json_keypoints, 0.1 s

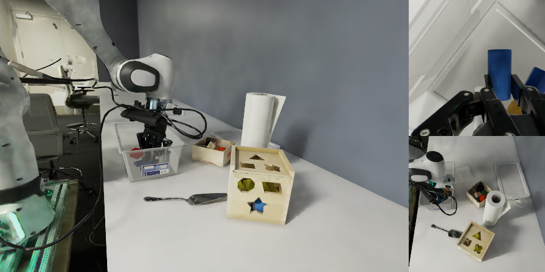R 358 35 36, -15 -3 -99, -61 79 7, 28. Camera 217 -640 351, 43 85 -31, 90 -44 4
{"arm": {"points": [376.3, 38.8, 155.0, 372.5, 15.9, 34.8, 343.3, 53.6, 38.1]}}

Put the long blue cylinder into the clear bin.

{"arm": {"points": [373.9, 40.0, 156.1, 361.9, 28.0, 36.8, 349.7, 43.8, 38.2]}}
